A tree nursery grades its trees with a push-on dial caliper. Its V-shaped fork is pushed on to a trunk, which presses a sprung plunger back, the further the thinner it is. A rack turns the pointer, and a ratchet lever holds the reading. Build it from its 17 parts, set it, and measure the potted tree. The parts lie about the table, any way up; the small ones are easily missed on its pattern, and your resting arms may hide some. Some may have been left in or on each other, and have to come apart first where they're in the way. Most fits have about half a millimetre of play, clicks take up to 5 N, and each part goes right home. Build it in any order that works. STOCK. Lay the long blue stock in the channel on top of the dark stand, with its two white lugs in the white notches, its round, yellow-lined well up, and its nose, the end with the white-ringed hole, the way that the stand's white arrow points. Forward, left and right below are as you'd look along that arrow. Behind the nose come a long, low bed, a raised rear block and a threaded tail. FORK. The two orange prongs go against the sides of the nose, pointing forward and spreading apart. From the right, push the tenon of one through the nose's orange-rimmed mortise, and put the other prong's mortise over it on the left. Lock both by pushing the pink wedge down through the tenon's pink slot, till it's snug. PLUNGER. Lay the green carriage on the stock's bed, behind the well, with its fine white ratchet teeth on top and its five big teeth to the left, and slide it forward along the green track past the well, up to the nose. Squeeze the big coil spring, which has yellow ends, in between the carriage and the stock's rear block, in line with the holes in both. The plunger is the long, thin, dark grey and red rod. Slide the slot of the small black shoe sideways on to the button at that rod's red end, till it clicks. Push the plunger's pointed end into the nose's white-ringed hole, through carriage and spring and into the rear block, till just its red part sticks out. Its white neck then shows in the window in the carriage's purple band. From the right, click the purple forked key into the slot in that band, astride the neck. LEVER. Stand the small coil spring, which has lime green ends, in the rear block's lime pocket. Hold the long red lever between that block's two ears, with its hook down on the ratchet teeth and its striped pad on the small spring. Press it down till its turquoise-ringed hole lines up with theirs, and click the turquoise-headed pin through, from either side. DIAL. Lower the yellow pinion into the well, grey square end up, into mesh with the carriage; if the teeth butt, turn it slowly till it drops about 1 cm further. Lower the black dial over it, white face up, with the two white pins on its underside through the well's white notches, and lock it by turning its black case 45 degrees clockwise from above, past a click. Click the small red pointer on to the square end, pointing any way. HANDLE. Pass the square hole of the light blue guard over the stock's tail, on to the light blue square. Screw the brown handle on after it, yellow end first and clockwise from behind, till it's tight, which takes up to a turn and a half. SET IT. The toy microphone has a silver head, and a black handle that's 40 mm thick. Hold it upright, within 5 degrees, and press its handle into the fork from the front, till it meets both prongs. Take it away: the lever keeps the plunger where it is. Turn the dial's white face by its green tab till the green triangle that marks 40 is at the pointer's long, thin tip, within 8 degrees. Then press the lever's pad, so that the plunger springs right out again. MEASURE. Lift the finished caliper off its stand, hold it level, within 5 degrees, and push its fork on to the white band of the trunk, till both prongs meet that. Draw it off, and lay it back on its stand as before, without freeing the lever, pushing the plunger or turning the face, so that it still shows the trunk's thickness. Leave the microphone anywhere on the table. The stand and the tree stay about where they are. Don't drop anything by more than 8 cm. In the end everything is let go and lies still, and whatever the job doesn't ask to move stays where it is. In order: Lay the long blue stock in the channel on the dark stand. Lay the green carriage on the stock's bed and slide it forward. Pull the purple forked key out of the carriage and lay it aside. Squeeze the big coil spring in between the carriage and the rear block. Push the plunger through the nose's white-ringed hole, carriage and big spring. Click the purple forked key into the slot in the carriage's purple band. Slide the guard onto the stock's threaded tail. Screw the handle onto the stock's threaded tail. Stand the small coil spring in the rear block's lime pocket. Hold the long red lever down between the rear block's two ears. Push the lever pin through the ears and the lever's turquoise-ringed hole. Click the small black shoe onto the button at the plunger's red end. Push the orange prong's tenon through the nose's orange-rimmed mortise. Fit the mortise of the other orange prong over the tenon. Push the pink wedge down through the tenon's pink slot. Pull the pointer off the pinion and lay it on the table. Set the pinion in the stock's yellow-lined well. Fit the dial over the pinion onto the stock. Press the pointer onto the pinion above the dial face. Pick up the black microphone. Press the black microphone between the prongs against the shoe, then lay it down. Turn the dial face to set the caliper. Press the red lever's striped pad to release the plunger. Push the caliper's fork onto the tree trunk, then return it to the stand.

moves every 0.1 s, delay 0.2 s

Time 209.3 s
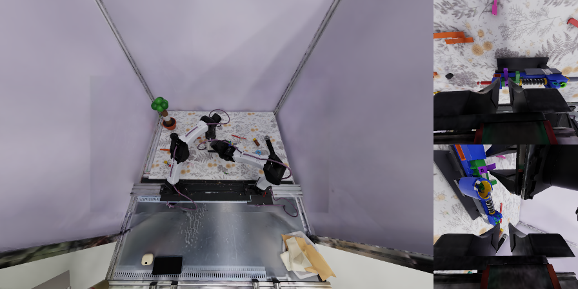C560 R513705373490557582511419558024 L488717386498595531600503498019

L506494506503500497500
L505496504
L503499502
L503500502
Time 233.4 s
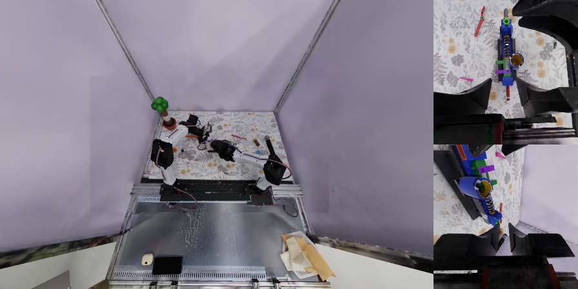C560 R513705373490557582511419558024 L486711381581559500499502400060

L500503500
L500503501
L500503501
L500503501
L500503501
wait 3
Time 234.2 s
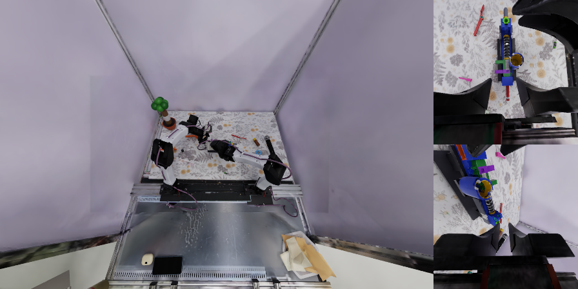C560 R513705373490557582511419558024 L486712381580559499499501400060

hold
R504500501500504503500
R509501502501508506500
R513501502502511509500
R516501501503514511500
R523503500505518513506
R529503500506522515506
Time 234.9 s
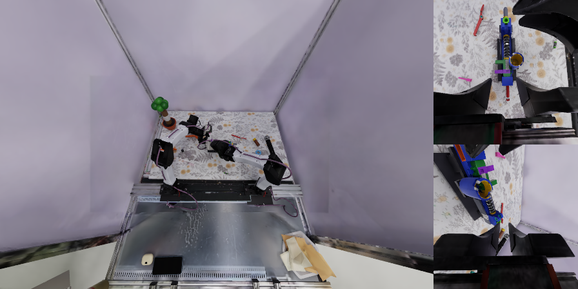C560 R514706372490557582515420558024 L486712381580559499498501400060

R535504501507525517509
R537504501507526518505
R537503501507527518507
R536504500508527518500
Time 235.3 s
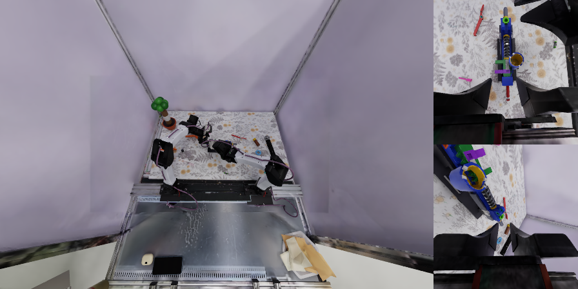C560 R520708371497554584532421552032 L486712381580559499498501400060

R535504500508527518506
R537506499507527518500
R537506499507527518506
R537506499507527518500
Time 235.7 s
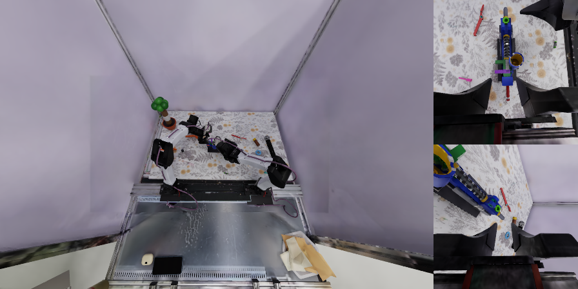C560 R529710370507551586554425540039 L486712381580559499498501400060

R538508497507527517507
R539509496506526515500
R539510495506526515507
R539510494505526514500
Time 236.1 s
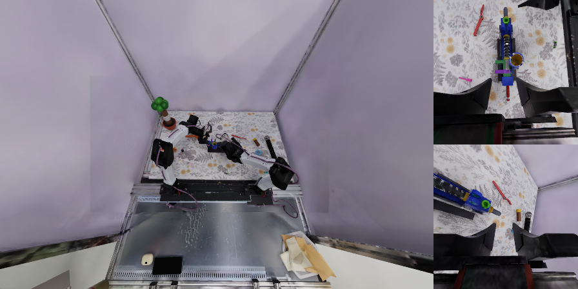C560 R537712370518549586573435522045 L486712381580559499498501400060

R539510494505526514506
R539510493505526514500
R540510493505526514506
R539510492505526514500
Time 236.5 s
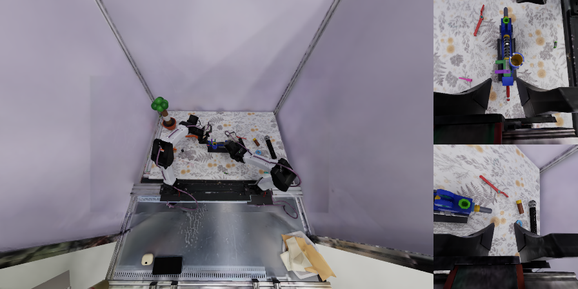C560 R546714370528549583585447503052 L486712381581559499498501400060

R539510493504526513507
R538511492504526513500
R538512492504525513507
R537513490503524513500
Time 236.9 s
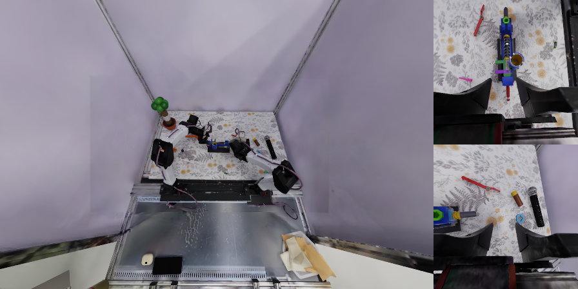C560 R555716369538551577590461481059 L486712381581559499498501400060

R536513490503524514506
R534514491503523515500
R532516490502523515506
R531516489502522516500
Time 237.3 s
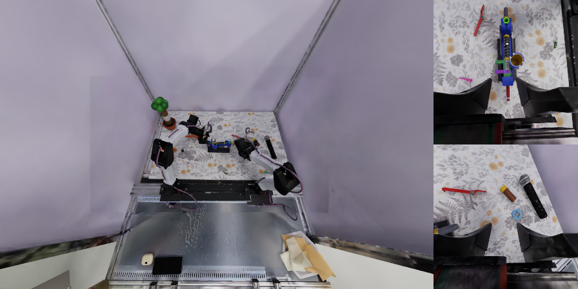C560 R565718368548553570587475458066 L486712381581559499498501400060

R528516490502522516507
R527516491502522516500
R525515495502519514506
R523514497502517513500
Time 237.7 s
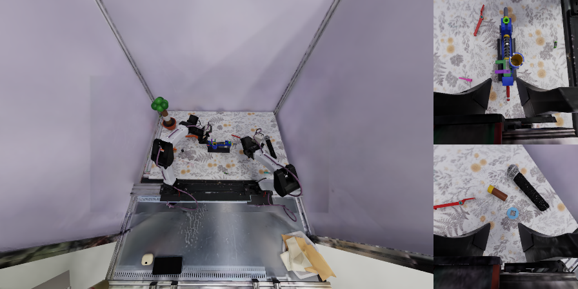C560 R574720368554557562579491439073 L486712381581559499498501400060

R516512497501511509500
R512515497499507505500
R509517497498504503500
R510518497498504502500
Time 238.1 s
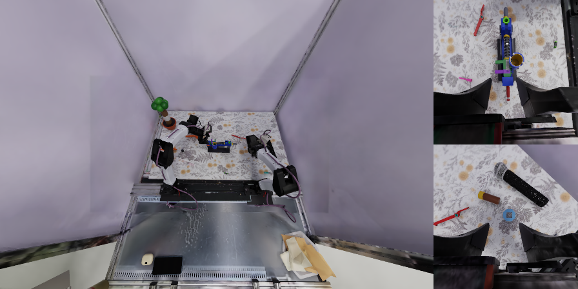C560 R581722368557561555569501428077 L486712381581559499498501400060

R510518497498504501500
R509517497497503500500
R509517498497502500500
R509516498497502500500
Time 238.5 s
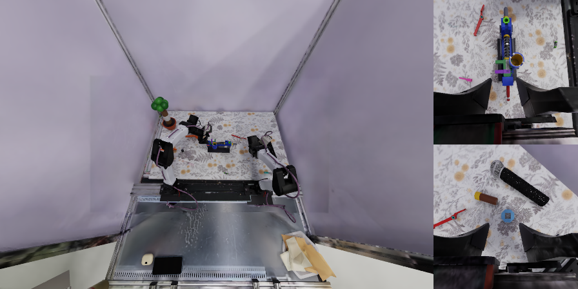C560 R583724367557562554567502426077 L486712381580559499498501400060

R510516497496502500500
R507514497496501499500
R505512497496501499500
R504510496496500499500
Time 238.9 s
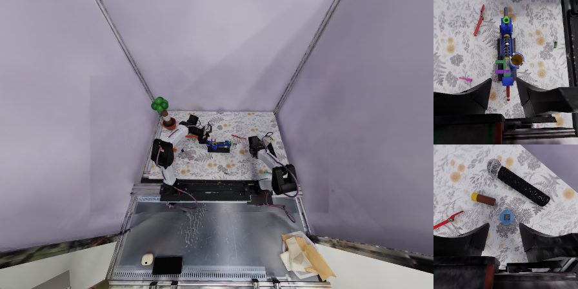C560 R584726368557563553566503425077 L486712381580559499498501400060

R504510496496500499500
R504509496496500499500
R504509496496501499500
R504508496496501499500
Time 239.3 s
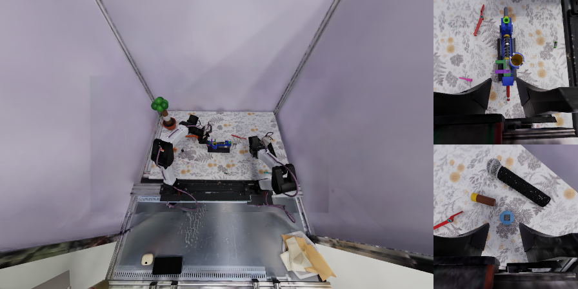C560 R585727368557563553566503425077 L486712381580559499498501400060

R503506497
R502503497
R501501498
hold
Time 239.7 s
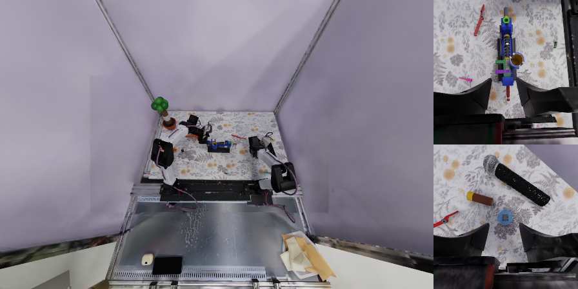C560 R585729367558564550565500424077 L486712381580559499498501400060

hold
hold
R501505506502499500490
R502509512504498501490
R504515512504498501487
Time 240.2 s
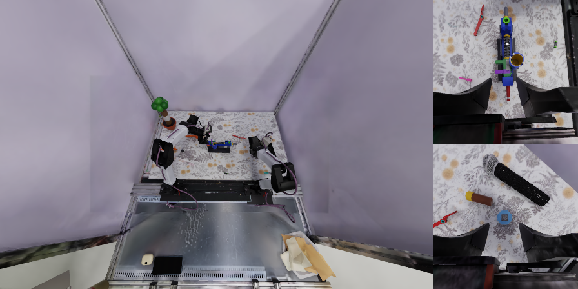C560 R586729367558564550565500424076 L486712381580559499498501400060

R505516512503498501493
R502509511504499501495
R501506512504499501500
R501505512504499501500
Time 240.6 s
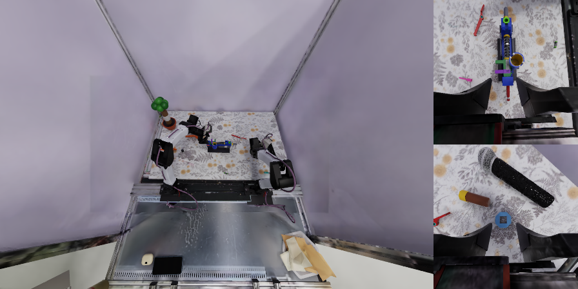C560 R588735367558564550566499425062 L486712381580559499498501400060

R502506510503499500500
R502507507
R501505506
R501505505502500500500
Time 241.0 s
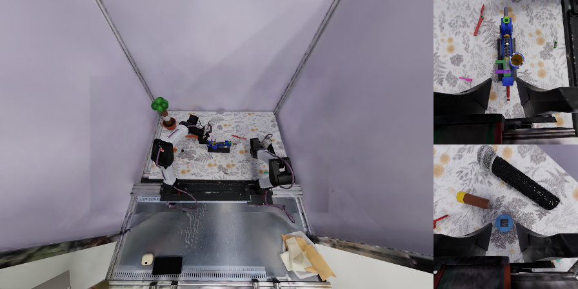C560 R589738369558564550566500425062 L486712381580559499498501400060

R502505505
R502506505501500501500
R502503504
R500501505
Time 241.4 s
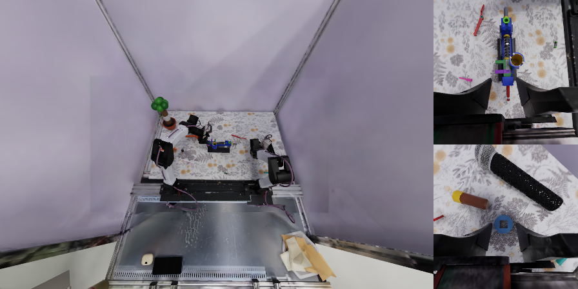C560 R589740369558564550566499425062 L486712381580559499498501400060

R499499505
R498499504
R499499504
R499499503
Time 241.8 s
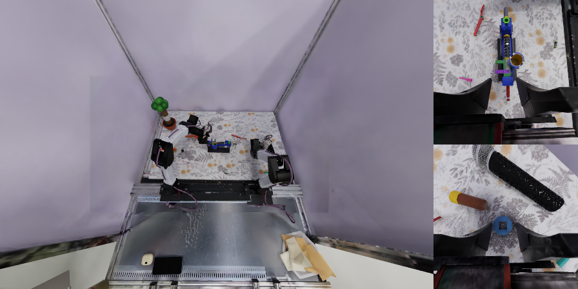C560 R590741369558564550566499425062 L486712381580559499498501400060

R499499503
R499499502
hold
hold
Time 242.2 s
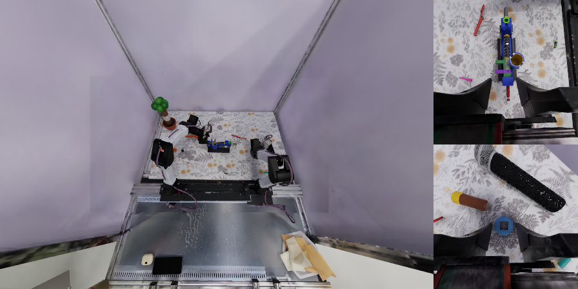C560 R590740370558564551566500425062 L486712381580559499498501400060

hold
R500500500500500500460
R500500500500500500460
R500500500500500500460
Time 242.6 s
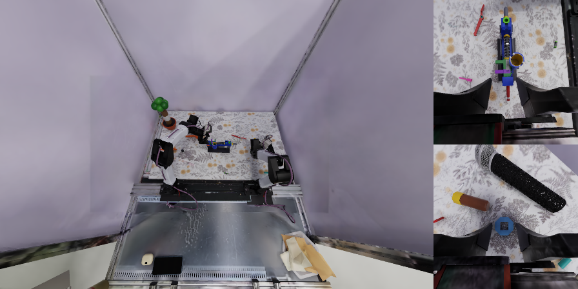C560 R590740370557564551566501425056 L486712381580559499498501400060

R500500500499500500460
R500500500499500500460
R500500500500500500460
hold
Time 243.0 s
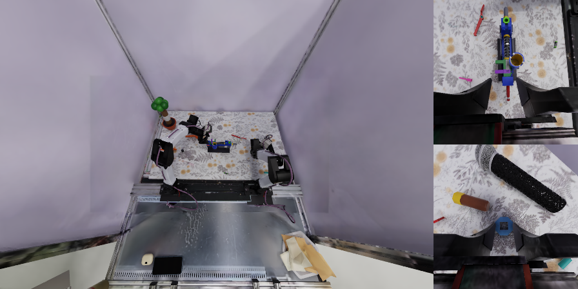C560 R590740370557564551566501425045 L486712381580559499498501400060

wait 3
R498495494497500501490 L508494494496494504500
R496491488494500502490 L516489488493488509500
R492487488493502506490 L527481483493486510500
R488484491494503510490 L535471480496487509500
R488483497497505512490 L530464485499488506500
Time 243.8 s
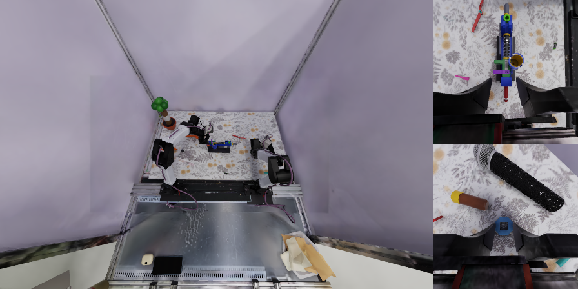C560 R590740369557566549566498425045 L487713379577564500503497400060

R486484499497507515490 L530466487500487505500
R484487499497508517475 L532474487500487505500
R485488500497508517500 L531481486500488504500
R484491500496508517500 L533490484500489504500
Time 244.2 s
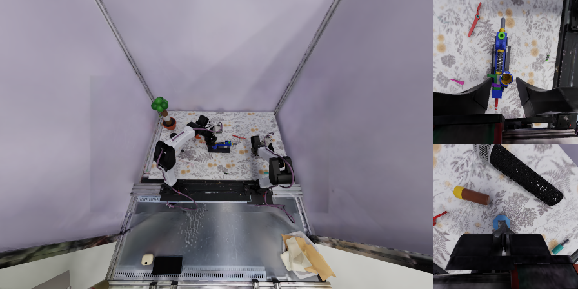C560 R586737368551574544565500424000 L499708374571570504511495401060

R500500500500500500500 L500500500500500500500
R500500500500500500500 L500500500500500500500
R502500499 L497499503
R502496502 L502500497
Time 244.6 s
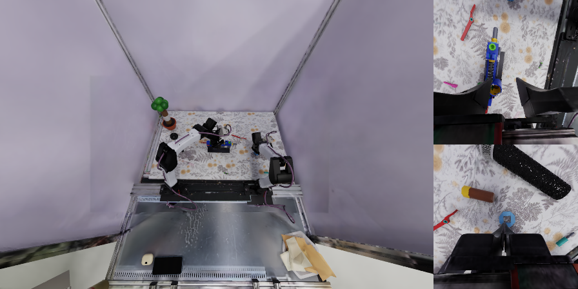C560 R583735369545580540561506421000 L506707369568573506515494401060

R501495502 L504500494
R501495502 L504500495
R501496502 L504500495
R500499500500500500500 L504500495
R500500500 L503500496
L502500497
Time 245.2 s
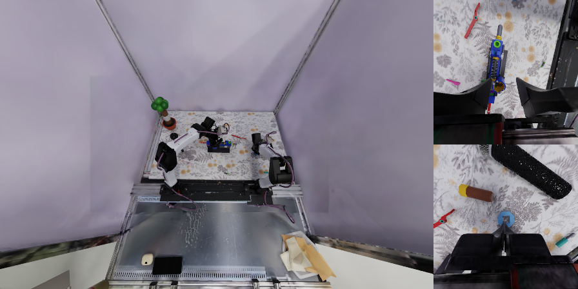C560 R583736369545580540561505421000 L504707371568573507516494402060

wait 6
L500500500
hold
hold
hold
hold
hold
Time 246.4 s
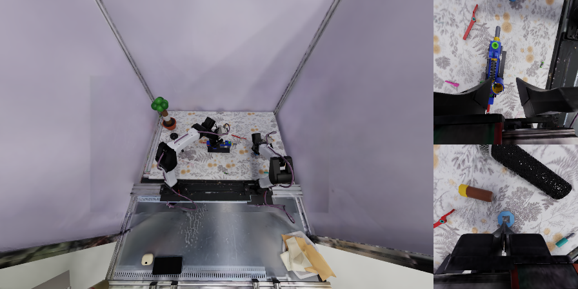C560 R583736369545580540561505421000 L505707370568573506515494401060

R502500502501499498519
R503500503503499495519
R503501503503498493537
R505503501503498492521
R504504499502497491533
R503504499503497491520
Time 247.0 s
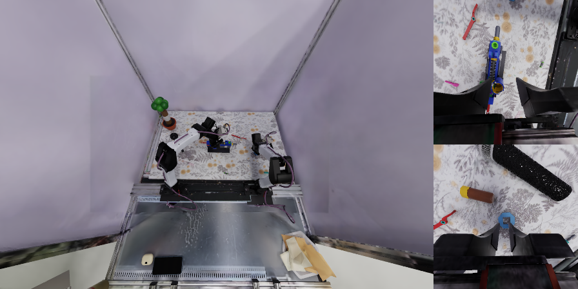C560 R584736369546578542562506422031 L505707370568573506515493401060

R502504499502498492520
R502504500502498493508
R503504501502499495505
R503506499501500496500
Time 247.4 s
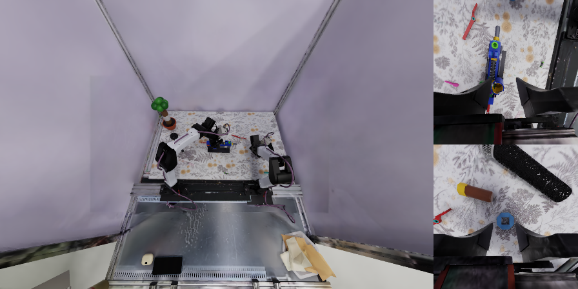C560 R584738369549575544565503424061 L505707370568573505515493401060

R503508499500500496500
R502508499500500497500
R502509498500500497500
R502509496499500497500
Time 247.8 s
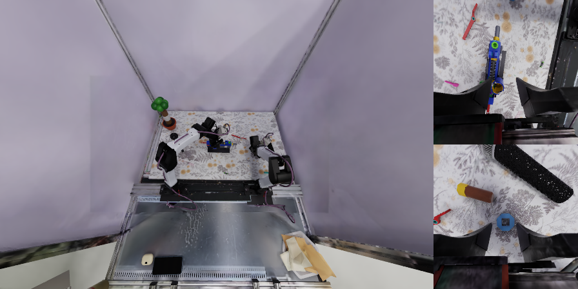C560 R584739369550574545565503424064 L505707370568573505515493401060

R502507497499500497500
R502505497500500497500
R502503498
R502502498
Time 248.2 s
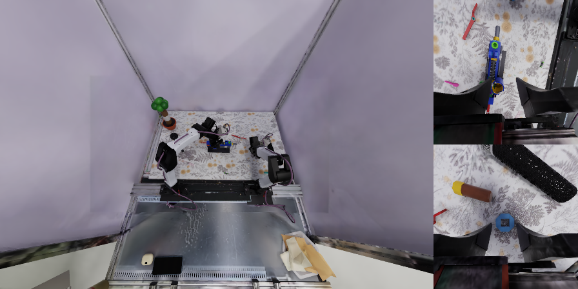C560 R584741369550574545565502424064 L505707370568573505515493401060

R502501498
R502501498
R502501498
R502501499
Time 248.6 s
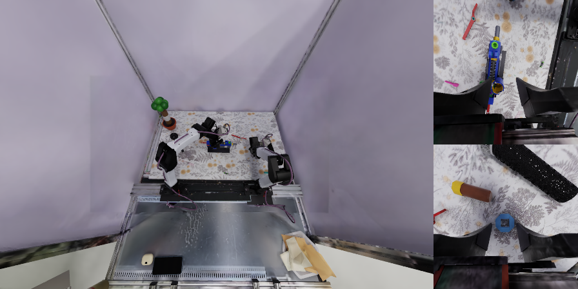C560 R584741369550574545565502424064 L505707370568573505515493401060

hold
hold
hold
hold
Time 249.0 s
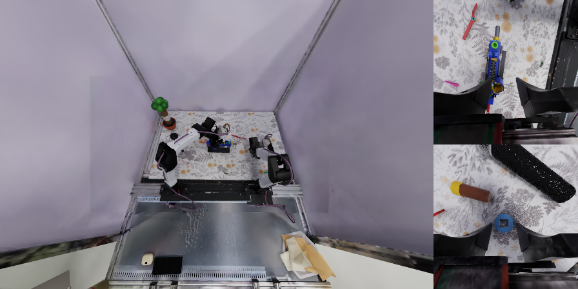C560 R585741368552573545565501424064 L505707370568573505515493401060

R499501499499500500460
R499501499499500500460
R499501499499500500460
R500500499499500501460
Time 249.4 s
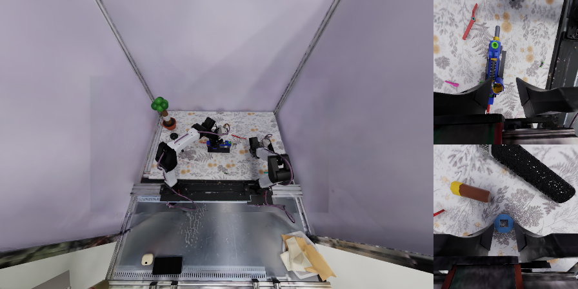C560 R585741368552572545565501424049 L505707370568573505515493401060

R500500499499500501460
R499501499499500501460
R500500499
R500500499
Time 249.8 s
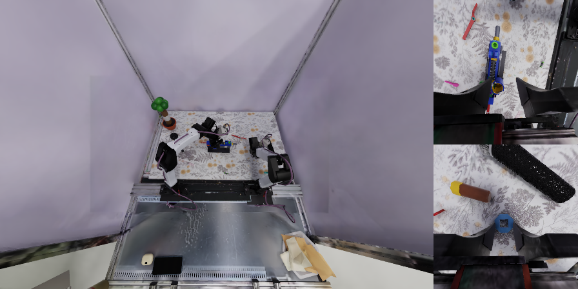C560 R585741368552572545565501424046 L505707370568573505515493401060

hold
R499500500
R499494493496500501490 L508508499502493504500
R498488487493499501490 L515517498503487508500
R497482487493501506490 L525524492503486510500
R495477490494503511490 L531530486502486511500
R494475497498504512490 L526530488502487510500
R492476501499506514490 L520533489501489509500
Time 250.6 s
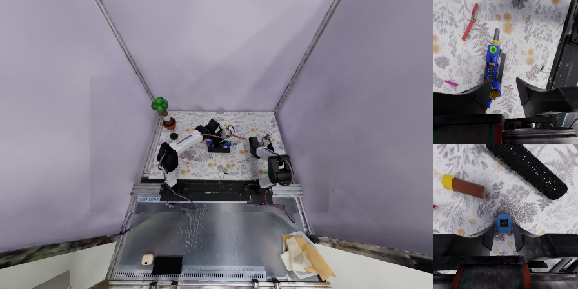C560 R585740365551576539566495425046 L511710367564576510520497402060

R488480501499507516490 L516534490501492507500
R486479503499508517490 L515539488501494506500
R487483504500507515490 L511535489500495505500
R483485505499508518490 L505526492500496504500
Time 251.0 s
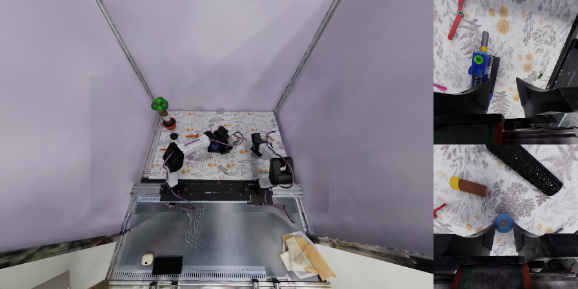C560 R583734365544583534563499422046 L518718362556581513524499403060

R479488506497509521490 L502513499501496502500
R477489508495511525490 L499506502502496501500
R475490509494511527490 L498506501502496501500
R474493506493511528490 L498506500501496501500
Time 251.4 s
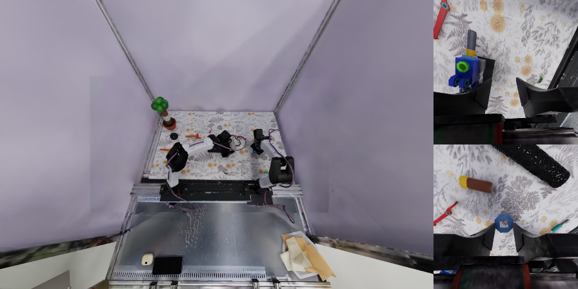C560 R579729367533590530557506418046 L521725359554583513525499403060

R472493504492511528490 L498506500501496501500
R471493504492512528490 L498505499501497501500
R469492506493512528490 L499502499
R468491507493512529490
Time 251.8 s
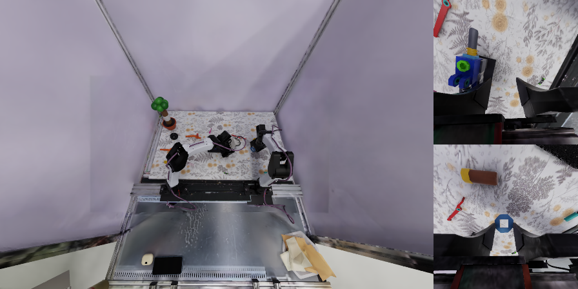C560 R573728369514597520547511412046 L520726360553584514527500404060

R467491508493512529490 L501498500
R467490509493512529490 L501497500
R466489510493512529490 L500497500
R466488510492512529490 L500498499
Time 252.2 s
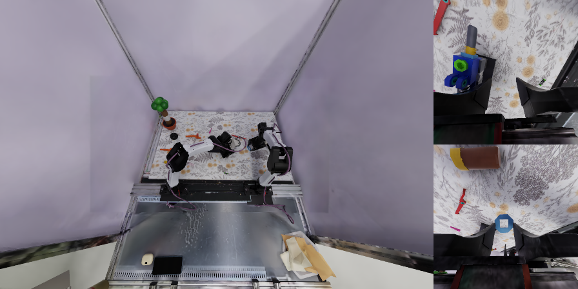C560 R566727371493599511535513407046 L520727360552584516528500404060

R466487511492513529490 L500498499
R467487511492513529490 L500498499
R467486511492513530490 L500498499
R468485511493512530490 L500498499
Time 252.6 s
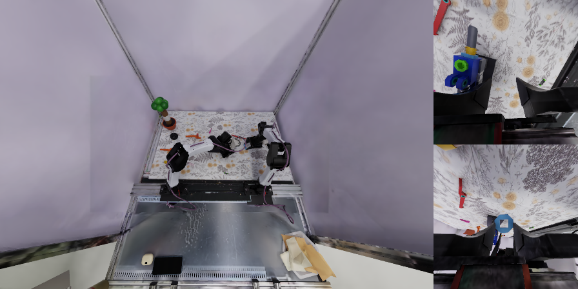C560 R558727374471596505523512404046 L520727360552584516529501404060

R470485510493510528490 L500498499
R476484509495508523490 L500498500
R482485509495509523490 L500498500
R487485508495510525490 L500498500
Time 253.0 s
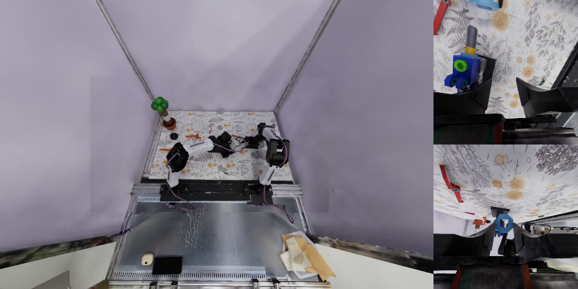C560 R551726375451587501512508401046 L520727360552584516528501404060

R492487509494511525490 L500498500
R494491508493511525490 L500498500
R491493505494508519490 L500498500
R487493502496506514490
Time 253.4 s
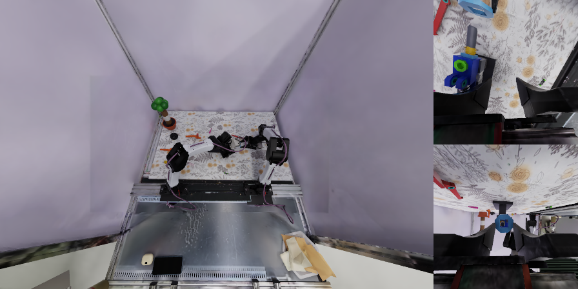C560 R549725377436577500504504400046 L520727360552584516528501404060

R485493499498504510490
R485493499498503508490
R486493499499502507490
R487491500500502507490
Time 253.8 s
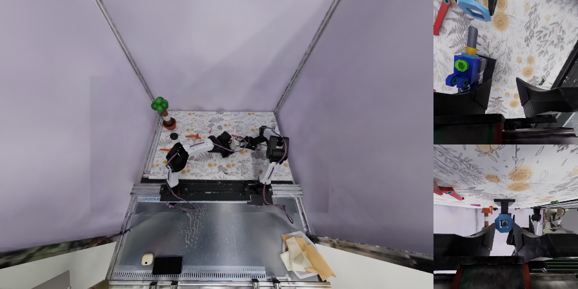C560 R548726377430572500499500400046 L520726360552584516528501404060

R490491500500502506490
R492491499499502506490
R492490500500502506490
R492490499500501506490
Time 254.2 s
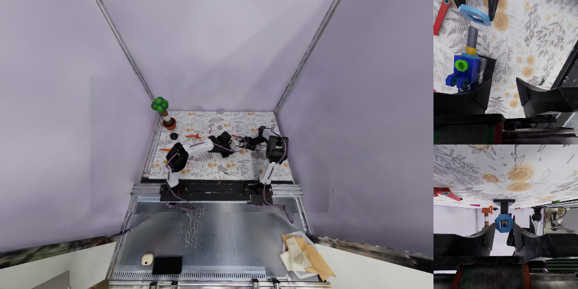C560 R546726377430571500499499400046 L520726360552584516528501404060

R493491499500501505490
R495492500500501504490
R497493500
R499495500
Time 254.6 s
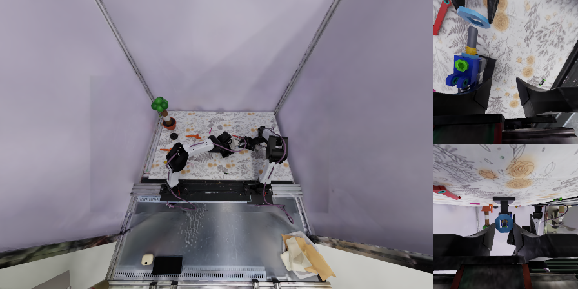C560 R545725377427568500498498400046 L520726360552584516528501404060

R500496500
R501498500
hold
hold
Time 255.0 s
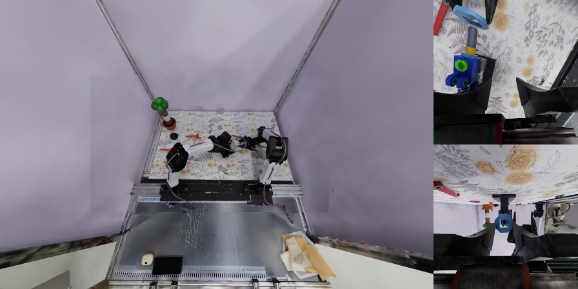C560 R544724377426567501497498400046 L520726360552584516528500404060

hold
R499501501500501498490
R498502502500502497490
R494502502500502497490
R491502502500502497490
R489503502500501497490
